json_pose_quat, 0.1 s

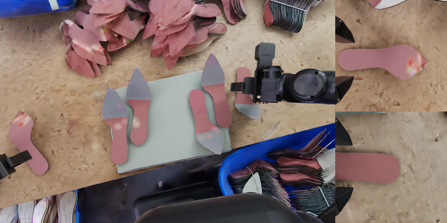R 414 -331 16, 34 -9 -94, -28 -96 -1, 68. L 303 441 112, 31 10 -95, 31 -95 0, 56. Camera 165 17 760, 29 -6 -96, -21 -98 0
{"right": {"position": [0.414, -0.331, 0.016], "rotation": [0.022, 0.974, -0.140, 0.176], "gripper": 0.068}, "left": {"position": [0.303, 0.441, 0.112], "rotation": [0.023, -0.974, -0.155, -0.163], "gripper": 0.056}}

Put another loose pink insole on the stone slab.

{"right": {"position": [0.413, -0.331, 0.012], "rotation": [0.022, 0.974, -0.139, 0.176]}, "left": {"position": [0.303, 0.440, 0.111]}}
